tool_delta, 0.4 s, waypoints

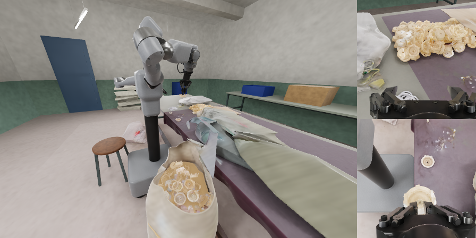R 39 149 903, -15 94 31, 90 0 44, 11. L -157 243 1526, 81 59 -3, -1 -4 -100, 88. Camera 471, 0 37 93, 100 -1 0

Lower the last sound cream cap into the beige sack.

R366541475492501517495
